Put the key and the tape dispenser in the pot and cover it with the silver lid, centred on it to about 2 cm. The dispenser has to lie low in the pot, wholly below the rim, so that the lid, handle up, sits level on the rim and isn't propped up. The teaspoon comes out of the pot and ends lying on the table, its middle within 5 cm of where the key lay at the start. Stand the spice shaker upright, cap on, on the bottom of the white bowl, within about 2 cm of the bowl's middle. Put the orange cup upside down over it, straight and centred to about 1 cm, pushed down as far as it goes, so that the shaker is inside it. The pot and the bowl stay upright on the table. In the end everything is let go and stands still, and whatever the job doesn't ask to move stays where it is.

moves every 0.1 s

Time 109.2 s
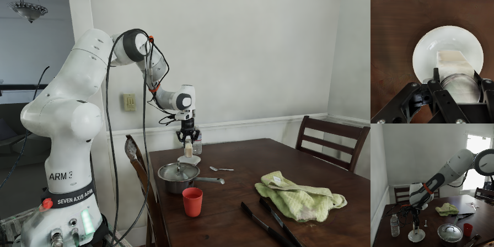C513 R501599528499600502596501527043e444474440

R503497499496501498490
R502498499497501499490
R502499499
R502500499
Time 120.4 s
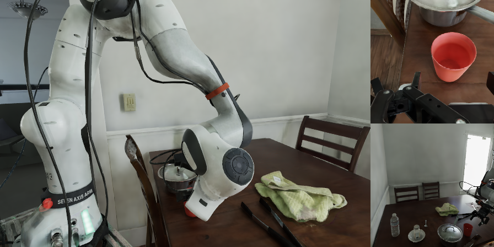C513 R506601404477565573596502529088e461458388

R510506493504502499500
R510505496503502498500
R509503498503502498500
R509502499502502498500
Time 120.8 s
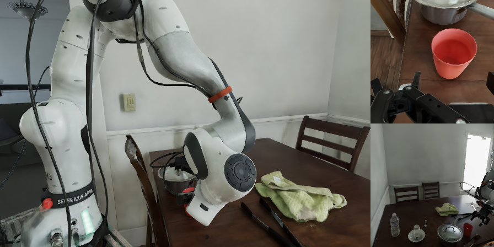C513 R506602403477564573596502529088e463460388

R509501499502502498500
R509501499502502498500
R507501499
R504502499
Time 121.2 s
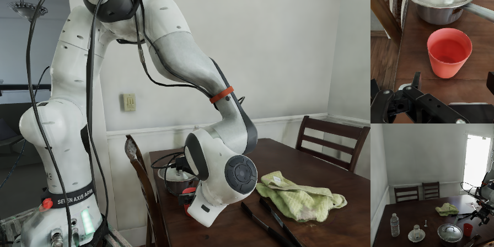C513 R508602403479563574596500527088e463460387

R502502500
hold
hold
hold
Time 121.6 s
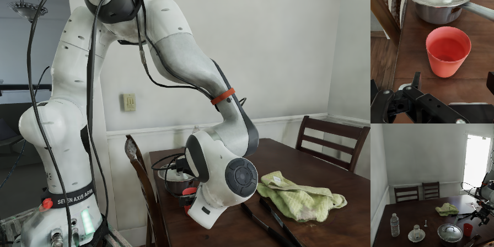C513 R508603403479563575596500527088e464461387

hold
hold
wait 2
R496507510
R493516521
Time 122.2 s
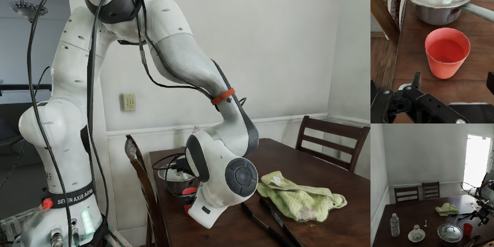C513 R509603404479562576596499527088e465461388

R490523528
R487527527
R487527522497499500500
R490521513496499500500
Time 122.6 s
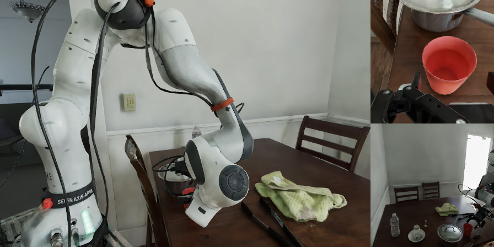C513 R506608413479560577596500527088e467463390

R492518509496500499500
R494515507496500499500
R494514507496500499500
R493513506496499499500
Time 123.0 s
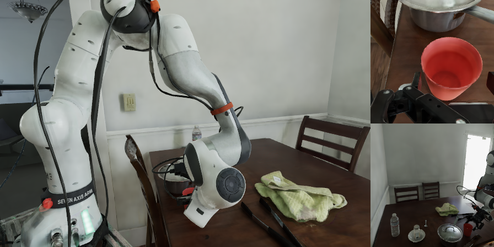C513 R505611416479560577596500526088e469465392

R493513506496499499500
R493513506496499499500
R493513505496500499500
R493513505496500499500
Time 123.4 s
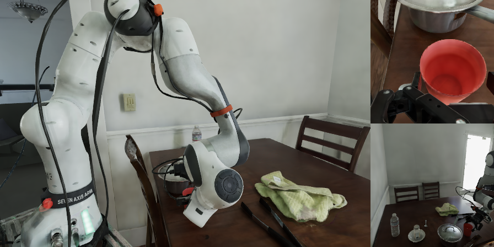C513 R505613419479560577597500526088e470466393

R494511502496499499500
R494509500496499499500
R495508498496499499500
R496507498496499499500
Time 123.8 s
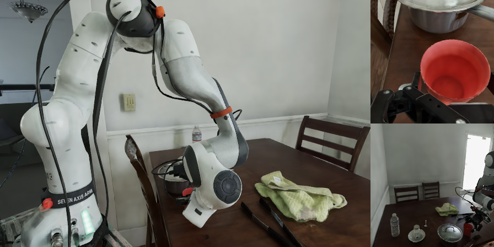C513 R504614420479560577596501526088e470466393

R496507497496499499500
R496507497496499499500
R496505498497500499500
R496503499
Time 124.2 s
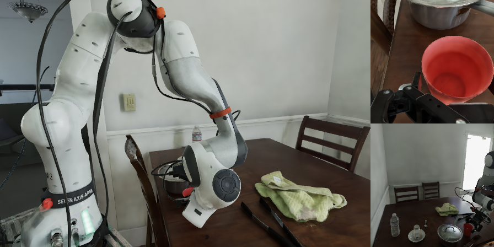C513 R504615419479562575596501527088e470466394

R497501499
hold
R501498499
R501498499
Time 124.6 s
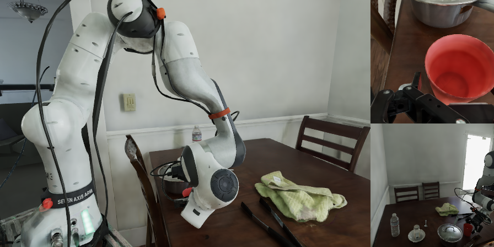C513 R503616419479563575596501527088e470466394

R501498500
R501498500
R500498501
R500498501
R500498501
R500498501
R500498501
R500498500
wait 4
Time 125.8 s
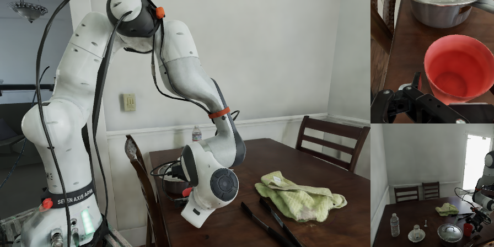C513 R503615419479563575596500526088e470466394

R500499500500500500460
R500499500500500500460
R500500500500500500460
R500500500500500500460
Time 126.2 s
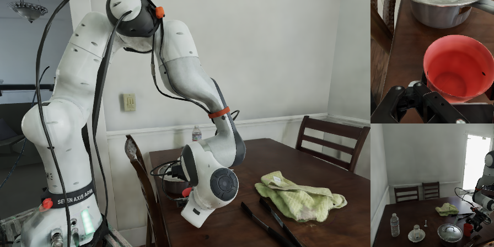C513 R503615419479563575596500526070e470466394

R500500500500500500460
R500500500500500500460
R500500500500500500460
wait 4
R503487495495500499490
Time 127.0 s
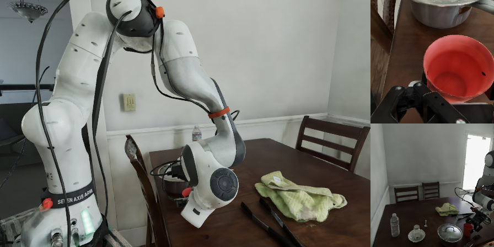C513 R503615419480563575596500526070e469465394

R506473489489501499490
R510472481482502498490
R511473477476503498490
R511479475474503497490
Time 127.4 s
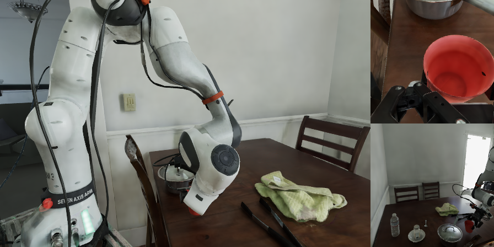C513 R508610413483575564597501524070e460459394

R510484474473503497490
R509489473472503497490
R510492472472504497490
R511494471472504497490
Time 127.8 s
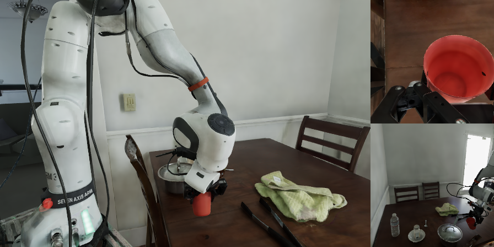C513 R511606406488590541598504519070e450453395

R513496471473504497490
R514498471473504496490
R515500471473504496490
R516502471473504496490
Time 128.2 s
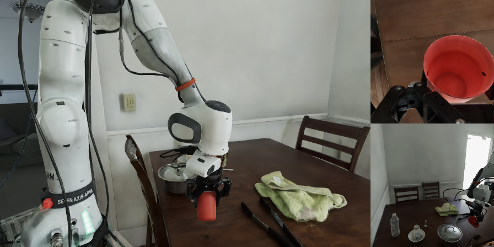C513 R515606397492598516599506514070e446451396

R517503472473504496490
R518506472472504495490
R520510471472504495490
R521513470471503495490
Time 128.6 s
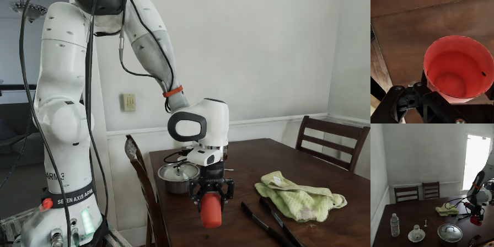C513 R518606390495599491600505508070e446452401

R523515469470503495490
R527516467469502495490
R530515468470502495490
R528511473475500495490
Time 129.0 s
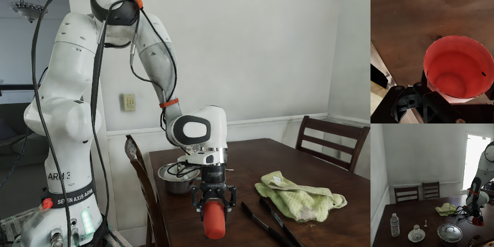C513 R520610383497594467600504502070e449458414

R525513478480499496490
R522513482484499497490
R520513485487498497490
R519512487490498498490
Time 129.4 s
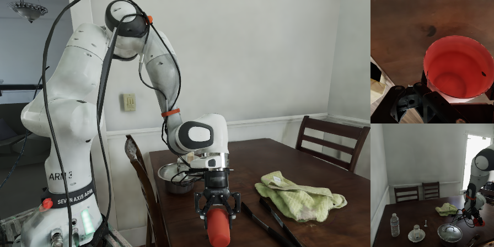C513 R522613379498590456600502500070e452465425

R517512490491498498490
R516512493492498498490
R515512495493498498490
R515513496493498498490
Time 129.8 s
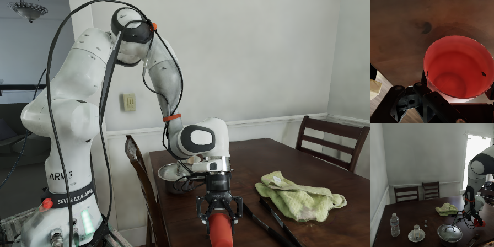C513 R524615376499587451600501499070e454469429

R514511497494498499490
R513509498495497499490
R512507499496497499490
R511505500497497499490
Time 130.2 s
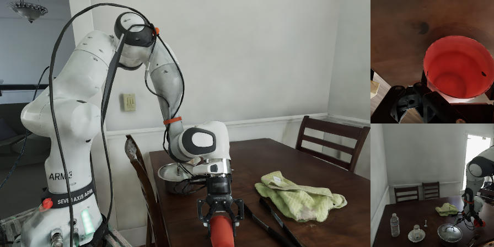C513 R524617375499586449600501499070e455472431

R510505501497498499490
R510504501498498499490
R509504501498498499490
R506503499
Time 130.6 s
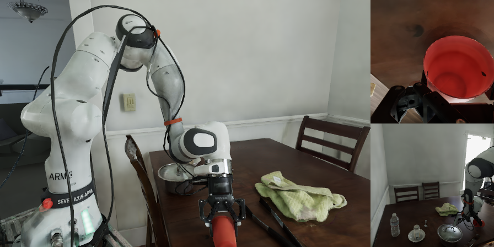C513 R526617376500585448600500501070e455473432

R503502498
R501501498
hold
hold
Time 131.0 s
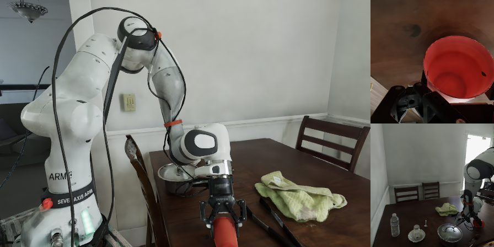C513 R527618376501584446600500501070e456474433

hold
hold
hold
R499499502
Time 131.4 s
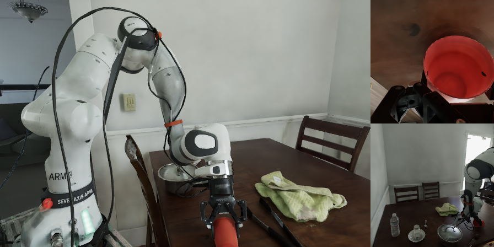C513 R527618375501584447600500501070e456474433

R499499502
R499499502501500500518
R499499502501500500518
R499499501501500501518
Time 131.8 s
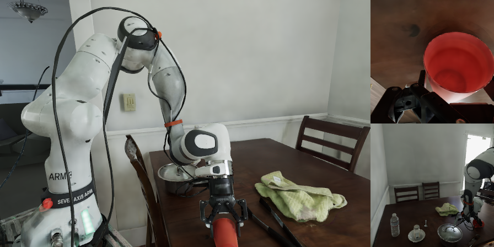C513 R527618376501585447600499501081e456474432

R499499501500500501512
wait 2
R498500500
R498500499
R498500499
R498500499
R498500499
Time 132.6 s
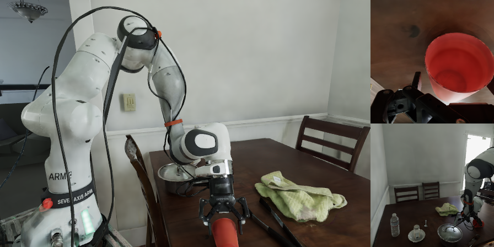C513 R527618376501585447600500501088e456474432

hold
R499500500507500500500
R500499500515500500500
R500499500522500500500
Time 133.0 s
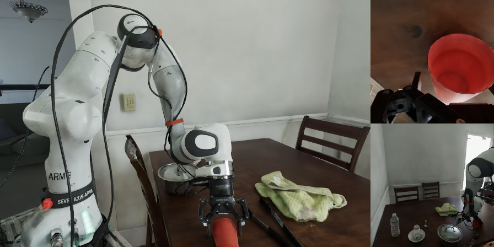C513 R527619376499587451600502502088e458472427

R501497501527500499500
R501495502529501498500
R500493504530501497500
R499494506529501497500
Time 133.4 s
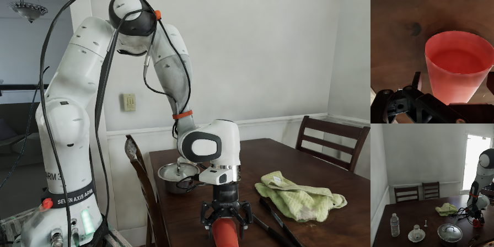C513 R527619375497597476600503501088e463464407

R498495506528500496500
R498498505526500496500
R497500503525500497500
R496503502524501498500
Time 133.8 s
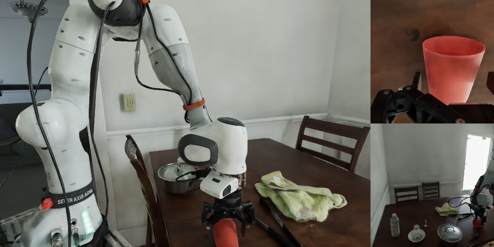C513 R528617376499600504600500502088e462459387

R494505503524501499500
R496506505525501500500
R498507506526501501500
R499508506526501501500
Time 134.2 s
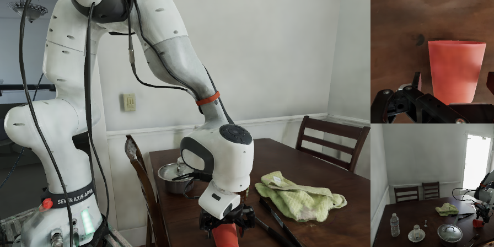C513 R527615376499596529600500503088e461459376

R501511506526502501500
R501514506526502501500
R502516507527502501500
R503517507527502501500
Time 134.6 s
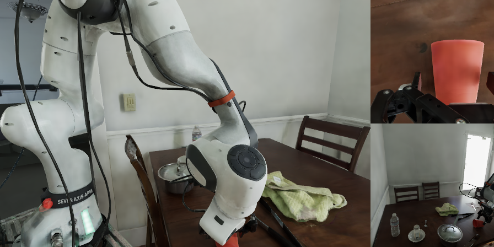C513 R526614376498586552600500504088e462462366

R504517507527503501500
R505517507527503501500
R506517507527503501500
R507517507520504501500
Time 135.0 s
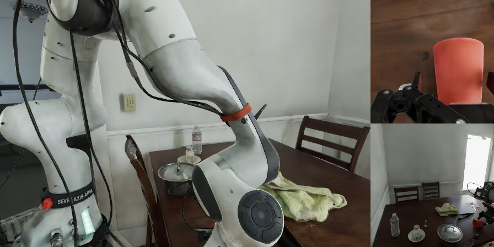C513 R525615376497570571600500504088e466468356

R507517507513504501500
R507515509507504501500
R506512510504503501500
R505510510503503501500
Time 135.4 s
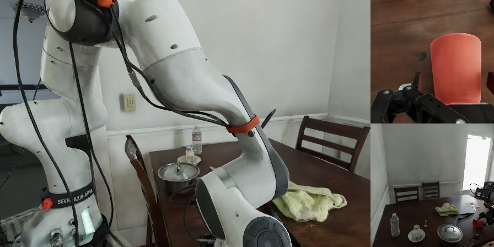C513 R526616376498566575600499504088e468472352

R503510508503503501500
R501511506502503501500
R500510503
R500507501
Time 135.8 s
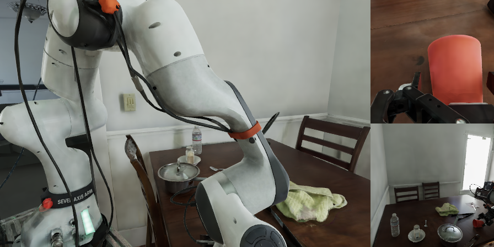C513 R527618378499563577600500501088e469474351

R500504499
R500501498
R500500498
R500499498
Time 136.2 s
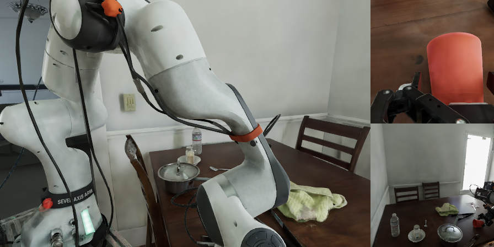C513 R527619378499563577600500501088e470475351

hold
hold
R499499499
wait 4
R498499500
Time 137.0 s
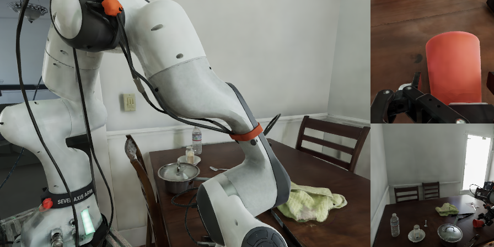C513 R527619377499564577600500501088e470475352

R497500501
R497500501
R498500501
hold
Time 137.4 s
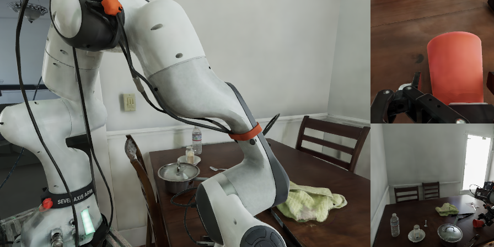C513 R527619378499564577600500501088e469474352

hold
hold
hold
R500500500500500500460
R500500500500500500460
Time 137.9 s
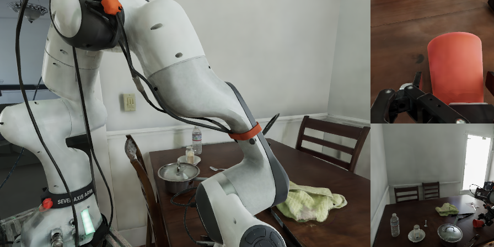C513 R527619378499564577600500501080e469474352

R500500500500500500460
R500500500500500500460
R500500500500500500460
R500500500500500500460
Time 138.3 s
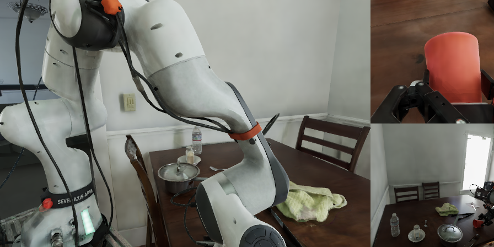C513 R527619378499564577600500501066e469474352

R500500500500500500460
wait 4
R499479509498499499490
R497459517495498498490
R495447535489496495490
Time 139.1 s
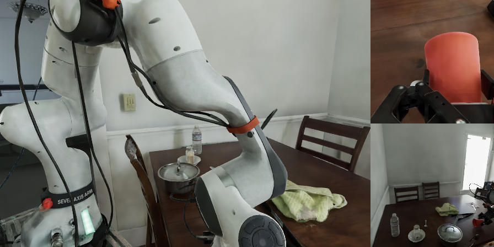C513 R527615380499565576600498502066e467470356

R492442550483494494490
R487443561479493493490
R482445566477493493490
R480447564477494492490
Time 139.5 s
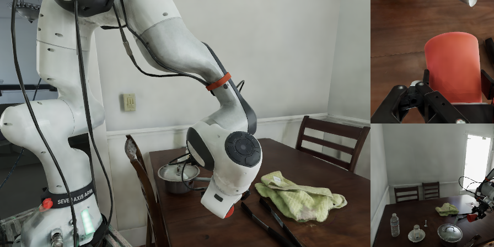C513 R526599398500578562599491512066e454455373

R480449560477494492490
R481450557477494491490
R483450555478494491490
R484452554477494491490
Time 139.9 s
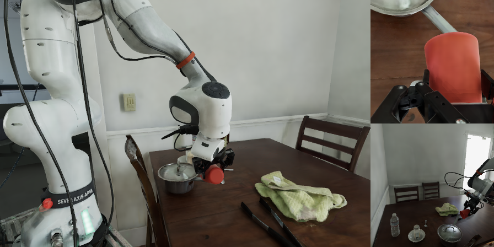C513 R522585418504590544596485522066e433447389

R485454554477494491490
R488462548479494492490
R490469543481495493490
R493476537483496494490
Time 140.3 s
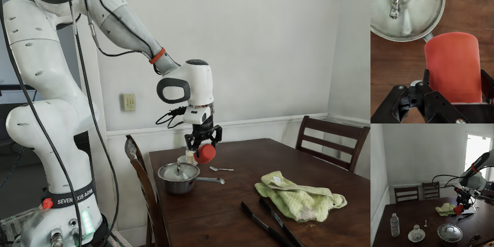C513 R517573435510596525593482532066e416445397

R497485525487498496490
R499488527488497496490
R501488533487497495490
R501486541486496495490
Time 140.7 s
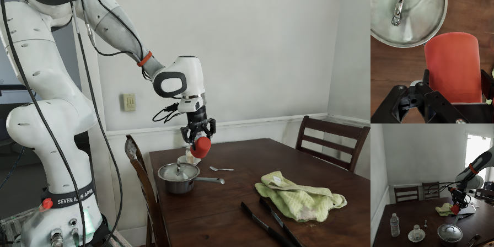C513 R515570444514598513591482538066e410446400

R503487536489497496490
R503489537489497496490
R503490536487497496490
R502491541486496496490
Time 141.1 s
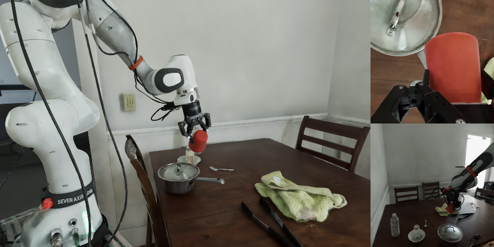C513 R513567455522598502587480544066e409446403

R502493535489497498490
R503495538489497499490
R504497540488497499490
R504498546487497498490e574501486
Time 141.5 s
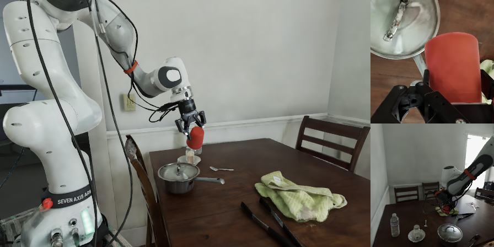C513 R510567465528595489584482552066e414447405

R505497541491499499490e577501478
R506498543493499500490
R510498532497500502490
R510499538496500501490e596521477
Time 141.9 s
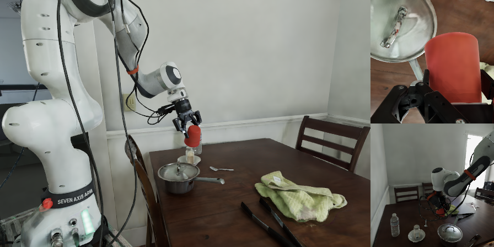C513 R508567475533592480581484557066e430448402

R509501543494500500490e592529493
R508502540495500500490
R506507544493500499490
R508509544491499497490
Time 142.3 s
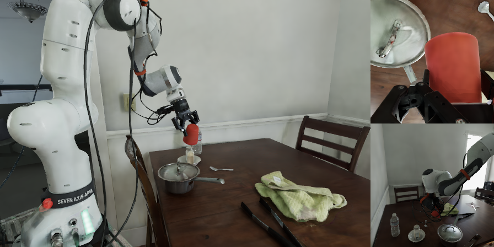C513 R506568485535590474578487561066e447453402

R509510548489499496490
R510509540491500497490
R511510541490501497490
R514511542489500496490e527544550
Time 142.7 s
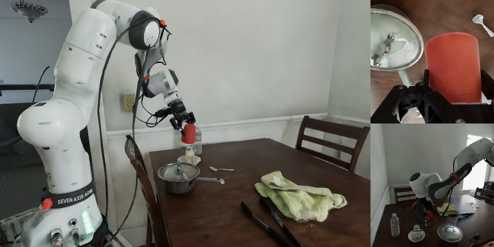C513 R504571497540586467575491566066e457462413

R514512546488500494490e521549558
R513510539490500495490
R512511540489500495490
R513511541488500494490
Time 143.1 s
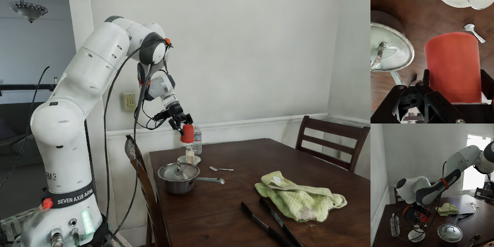C513 R502574508545580461572494569066e459471426

R515511542488500494490
R514512537489500495490
R515516529490501497490
R517518521492502497490
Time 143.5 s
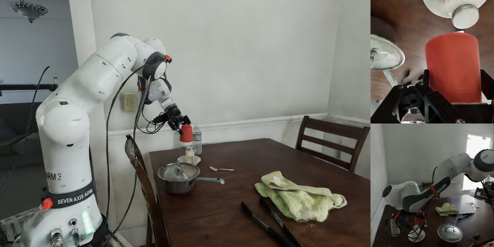C513 R500577519550574456569496572066e457482439

R519518515493502498490
R519516511494502498490
R518512508494502498490
R517509506495502498490
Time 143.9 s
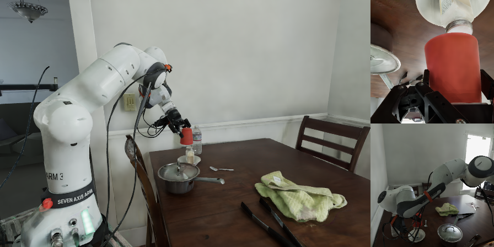C513 R500582523551572454569498573066e456489444

R516507505495502497490
R516507504495502497490
R516507504495502497490
R516507503495502497490
